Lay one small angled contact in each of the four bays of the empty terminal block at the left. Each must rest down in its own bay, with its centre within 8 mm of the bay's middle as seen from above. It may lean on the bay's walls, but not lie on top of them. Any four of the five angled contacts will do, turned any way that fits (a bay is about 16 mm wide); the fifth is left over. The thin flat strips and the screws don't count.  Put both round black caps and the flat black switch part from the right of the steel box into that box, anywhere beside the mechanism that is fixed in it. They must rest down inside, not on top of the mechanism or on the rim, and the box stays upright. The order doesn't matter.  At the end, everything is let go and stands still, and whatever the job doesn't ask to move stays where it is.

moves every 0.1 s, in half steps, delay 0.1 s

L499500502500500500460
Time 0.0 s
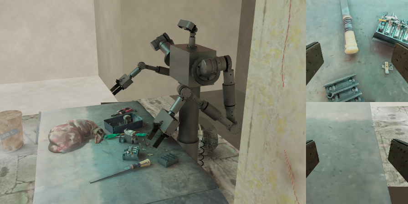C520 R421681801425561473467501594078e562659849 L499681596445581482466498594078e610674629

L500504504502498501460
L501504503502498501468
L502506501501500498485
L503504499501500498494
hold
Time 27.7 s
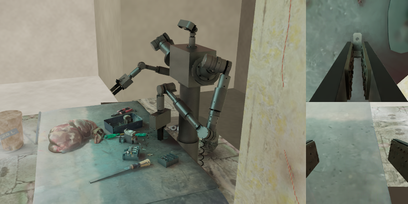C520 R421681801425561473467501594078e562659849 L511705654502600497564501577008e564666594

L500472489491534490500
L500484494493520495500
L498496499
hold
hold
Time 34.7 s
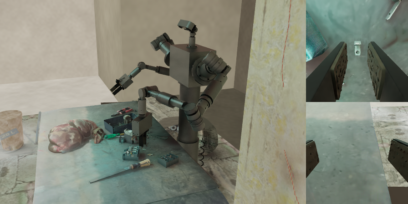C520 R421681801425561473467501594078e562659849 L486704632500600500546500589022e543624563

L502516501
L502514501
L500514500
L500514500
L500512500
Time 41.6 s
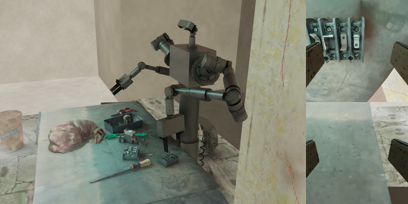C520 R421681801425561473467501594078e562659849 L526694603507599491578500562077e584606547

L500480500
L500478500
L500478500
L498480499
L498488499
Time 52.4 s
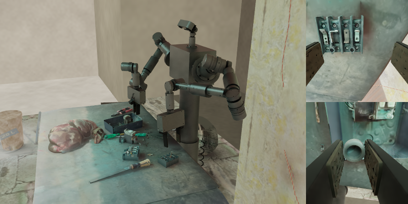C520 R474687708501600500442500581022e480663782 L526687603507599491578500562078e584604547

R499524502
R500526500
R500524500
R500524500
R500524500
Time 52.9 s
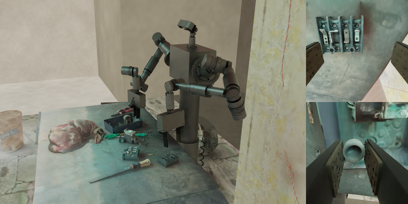C520 R474694708501600500442500582022e481666784 L526687603507599491578500562078e584604547

R500524500
R499524502
R499524502
R500526500
R500526500
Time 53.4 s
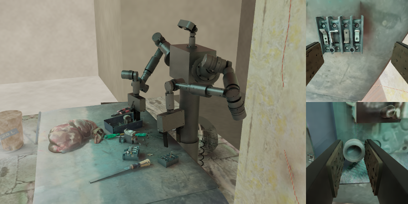C520 R473700708501600500442500582022e483667787 L526687603507599491578500562078e584604547

R499524502
R499524502
R500522500
R500520500
R500514500
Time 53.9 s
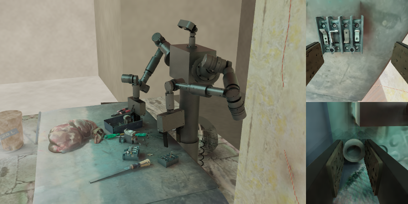C520 R473706708501600500442500582022e484669789 L526687603507599491578500562078e584604547

R500508500
R500504500500502500514
R500500500500500500508
hold
hold
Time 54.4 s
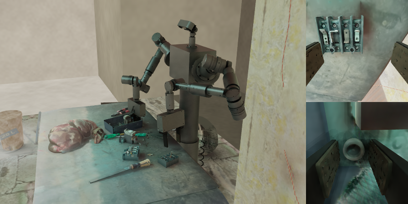C520 R473708708501600500443500582031e484669790 L526687603507599491578500562078e584604547

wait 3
R500496500
R500492500
R500484500
R500476500
R500472500
R500472500
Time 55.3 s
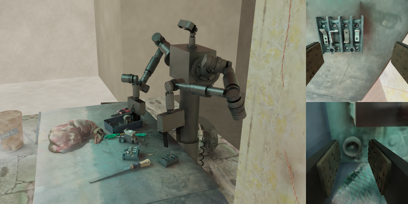C520 R473705709500600500442500582030e484669789 L526687603507599491578500562078e584604547

R500472500
R501472498
R501472498
R500472500
R499474504500510500511
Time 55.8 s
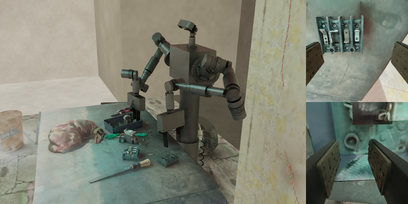C520 R473697709500600501442500582030e482667786 L526687603507599491578500562078e584604547

R498474506500518500511
R499484504500510500500
hold
hold
hold
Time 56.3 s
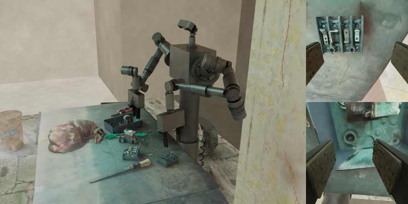C520 R473693710500600500449500586041e481666786 L526687603507599491578500562078e584604547

R495500509498502499500e495504513
R478500537496504500500e476510542
R460500573496506500500e454512579
R457502605496504500500e441512613
R465504628e441508636
R480506640e450498641
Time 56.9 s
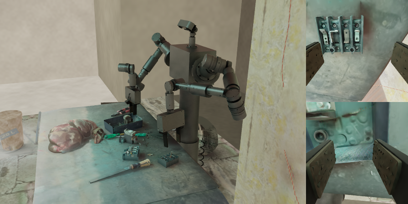C520 R466692726500600496451504587041e473668802 L526687603507599491578500562078e584604547

R496506637506498500500e462490635
R508506616508496501500e475486608
R507504573506496500500e485488569
R502502529e494494528
R500500506
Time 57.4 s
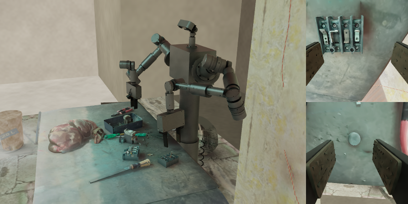C520 R466694754501600501449500586041e465666829 L526687603507599491578500562078e584604547

hold
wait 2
R501512498
R501522498
R502524501
R502524501
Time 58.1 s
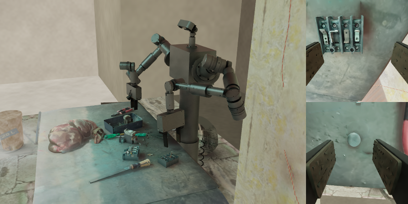C520 R466696754501600500449500586041e465666831 L526687603507599491578500562078e584604547

R500524500
R500522500
R502522501
R502524501
R502526501
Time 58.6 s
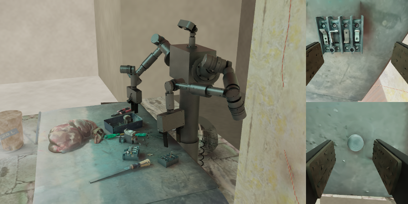C520 R467702754501600500449500586041e467667834 L526687603507599491578500562078e584604547

R502524501
R500520500
R500516500
R500512500
R500510500
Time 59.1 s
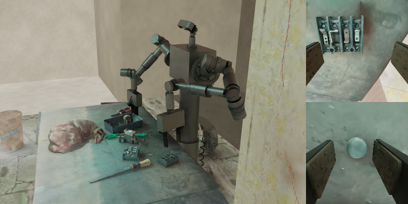C520 R467708753501600500449500586041e469668836 L526687603507599491578500562078e584604547

R500506500
R500504500
R500504500500500500495
R499502502500500500495
R500500500500500500492
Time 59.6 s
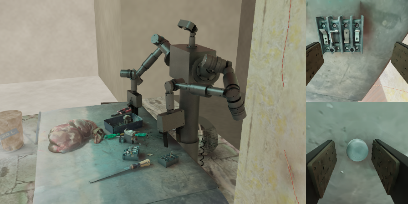C520 R467709753501600500449500586038e470668836 L526687603507599491578500562078e584604547

R500500500500500500492
R500500500500500500492
R500500500499500502492
R500500500500500500492
R500500500500500500492
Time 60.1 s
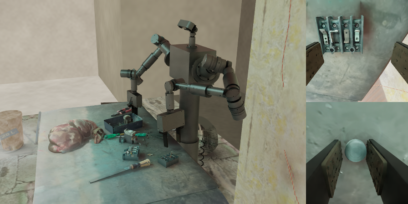C520 R467709754500600500449500586025e470668837 L526687603507599491578500562078e584604547

R500500500500500500492
R500500500500500500492
R500500500500500500495
R500500500500500500495
R500496500500500500506
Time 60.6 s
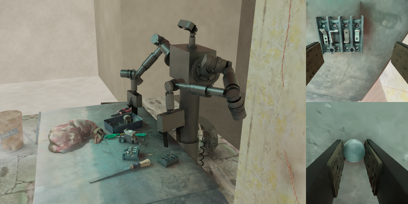C520 R467709754500600500449500586021e470668837 L526687603507599491578500562078e584604547

R500492500
R500486500
R500482500
R500480500500502500500
R501478498500504500500
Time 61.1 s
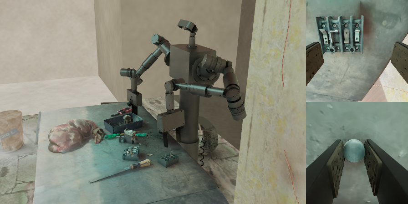C520 R467707754500600501449500586021e469668836 L526687603507599491578500562078e584604547

R499478497500506500500
R500476496
R500476496500504500500
R500476494498506499500
R500476494498506499500
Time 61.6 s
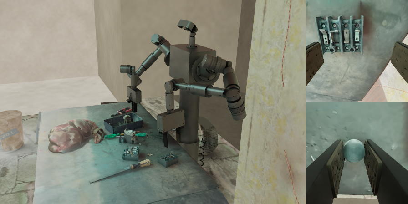C520 R466700753500600500453500588021e467667832 L526687603507599491578500562078e584604547

R498476493500506500500
R499478491
R500478487500504500500
R501486492
R501496498
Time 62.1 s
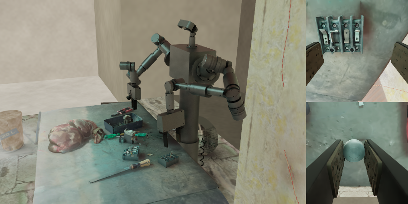C520 R466694751501600500457500590021e466667827 L526687603507599491578500562078e584604547

hold
hold
R496498482e493496485
R489492438e475486446
R485484392e461472404
R490478372e461462387
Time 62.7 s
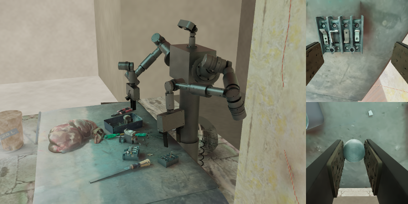C520 R465693743501600501458500591021e463665819 L526687603507599491578500562078e584604547

R495476383e468458396
R499482423e483470432
R501492468e493486472
R500498494
hold
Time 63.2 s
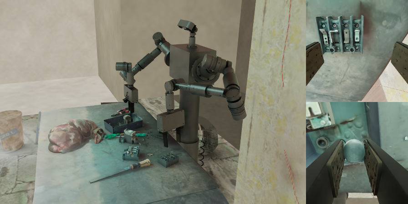C520 R464689721501600499458501591021e457658800 L526687603507599491578500562078e584604547

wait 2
R500510500
R499520502
R499522502
R500524500
R500524500
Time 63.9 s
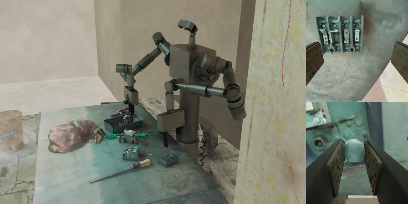C520 R464693722501600500458500591021e458659802 L526687603507599491578500562078e584604547

R499522502
R499524502e516514508
R500528500e519516507
R503530499
R502526501
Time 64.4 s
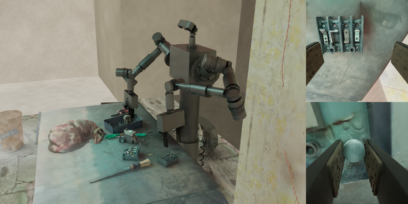C520 R463700722501600500458500591021e460662804 L526687603507599491578500562078e584604547

R500528500
R500528500
R502522501
R500518500
R500512500
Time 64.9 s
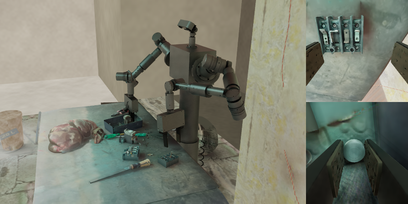C520 R464706722501600500458500591021e462663806 L526687603507599491578500562078e584604547

R500508500
R500504500500500500514
R500502500500500500508
hold
hold
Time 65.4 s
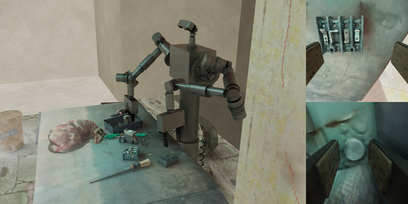C520 R464708722501600500458500591031e462664806 L526687603507599491578500562078e584604547

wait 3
R500496500
R500492500
R500482500
R500474500
R500472500
R500474500
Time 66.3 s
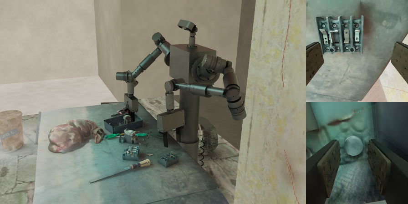C520 R464704722501600500458500591030e462663805 L526687603507599491578500562078e584604547

R498474499
R498472499
R500472500
R500472500
R500474500499482502531
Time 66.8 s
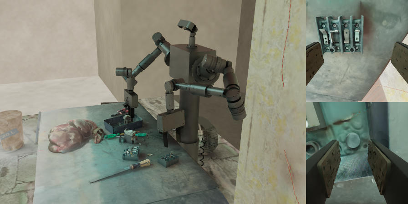C520 R463697722501600500458500591030e460661803 L526687603507599491578500562078e584604547

R498476499499466502531
R496476499500462500513
R496476499500464500500
R494474500500464500500e488488491
R493476502500462500500e492490493
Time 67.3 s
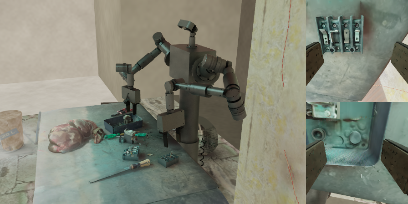C520 R464690722501600500432501574061e455656801 L526687603507599491578500562078e584604547

R496478500500462500500
R494476500500464500500
R489476500500464500500
R489476500500462500500
R494486500500478500500e500498494
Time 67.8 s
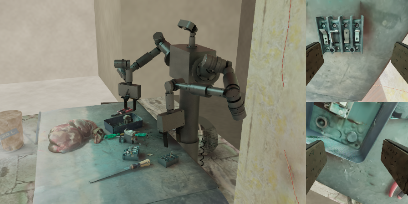C520 R462684722501600500410501544061e451653800 L526687603507599491578500562078e584604547

R498496499e511508493
hold
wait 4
Re500500500
R496502500500494500500e499500502
R492506499500488500500e496498505
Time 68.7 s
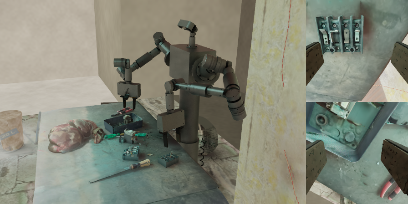C520 R460683722500600500407500538061e450652800 L526687603507599491578500562078e584604547

R488508498500482500500e492494505
R484510498500476500500e491494507
R479512499500472500500e491492507
R477512500500468500500e488492508
R472514500502466501500e486490510
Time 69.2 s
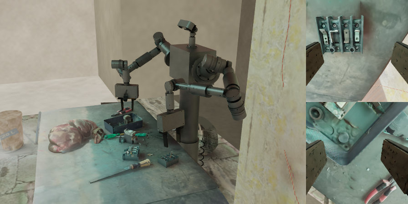C520 R457686722501600501401501516061e449651802 L526687603507599491578500562078e584604547

R470516500502464501500e486488510
R468516499500460500500e485488512
R466516500501458498500e486488514
R465516502501458498500e486488514
R463516503500460500500e486488516
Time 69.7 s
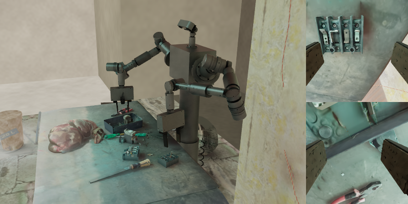C520 R447690722501600502403501474061e444647805 L526687603507599491578500562078e584604547

R461516502500460500500e485486518
R463514503498460499500e486486516
R462512505498462499500e487488517
R462514505500464500500e488488515
R466512505499466502500e489488513
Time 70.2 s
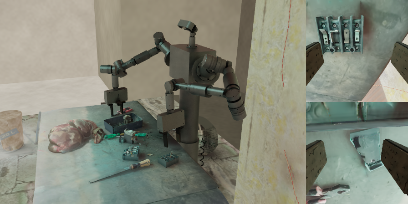C520 R438694723501600501418501442061e441644808 L526687603507599491578500562078e584604547

R468510505499470502500e489490513
R471508504500474500500e492490510
R475506504500476500500e492492510
R480504503498482499500e495494509
R486504503498488499500e497496507
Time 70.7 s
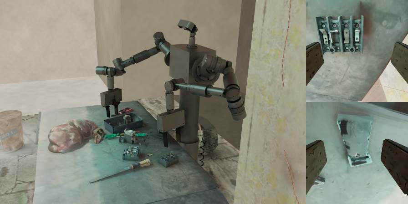C520 R431696724500600501436501423061e439642811 L526687603507599491578500562078e584604547

R492504504500494500500e499498504
Re500498500
hold
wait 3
R498510499
R498522499500498500500
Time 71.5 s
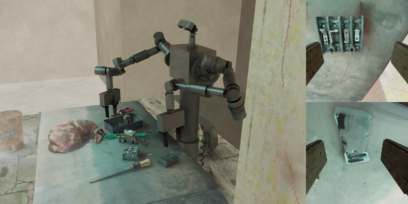C520 R429697724500600500440500420061e439642812 L526687603507599491578500562078e584604547

R500528500
R500528500500498500500e522530498
R500528500e527532497
R502530501
R502526501
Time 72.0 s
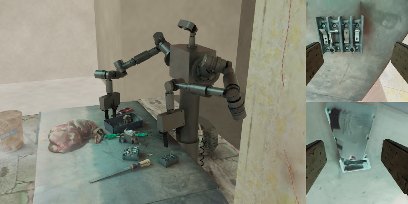C520 R428704724500600500441500419061e442646812 L526687603507599491578500562078e584604547

R502524501
R502518501e516518497
R500512500e518520496
R501508498
R500506500
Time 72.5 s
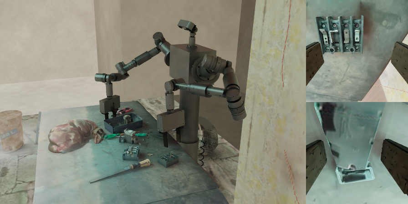C520 R428709724500600500441500419061e445649812 L526687603507599491578500562078e584604547

R500502500500498500495
R500500500500498500495
R500500500500500500492
R500500500500500500492
R500500500500500500492
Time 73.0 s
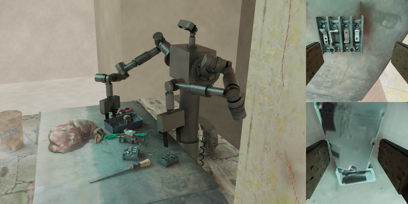C520 R428709724500600500442500419053e445650812 L526687603507599491578500562078e584604547

R500500500500500500492
R500500500500500500492
R502500501500500500492
R500500500500500500492
R500500500500500500492
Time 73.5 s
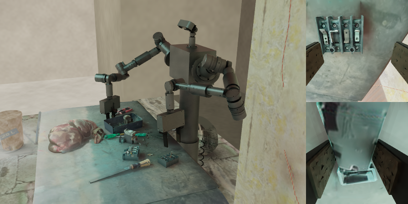C520 R428709724500600500442500419040e445650812 L526687603507599491578500562078e584603547

R500500500500500500495
R500500500500500500495
R500496500500500500506
R500492500
R500486500e508508495
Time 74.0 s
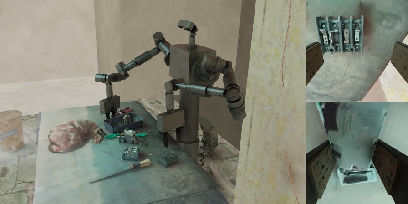C520 R428709724500600500442500419040e445650812 L526687603507599491578500562078e584603547

R500480500e510508491
R503480499
R500480500
R500478500
R500476500
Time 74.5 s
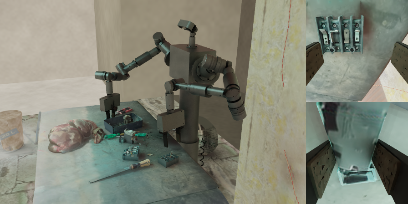C520 R429705724500600500442500419040e446650810 L526687603507599491578500562078e584603547

R500476500e506504489
R500476500e509506488
R499474497
R501476498
R500478500
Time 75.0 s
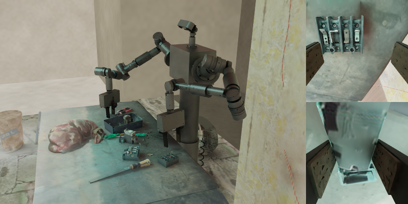C520 R428698724500600500441500419040e446650809 L526687603507599491578500562078e584603547

R500476500
R500476500
R498476499e507504488
R500486500e511508489
hold
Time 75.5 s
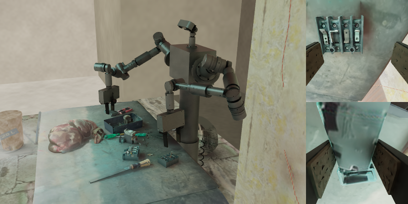C520 R428691724499600500441499419040e446649806 L526687603507599491578500562078e584603547

hold
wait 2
R499498478499506502500e506500479
R503492429497524501500e521500431
R517492380496540500500e543496384
R541496362498542499500e562492363
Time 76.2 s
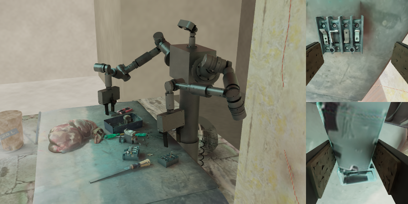C520 R428691715499600500431499427040e449649798 L526687603507599491578500562078e584603547

R556504384503536499500e565488381
R550504423503522499500e548490422
R524500470501506498500e520496469
R504500495
hold
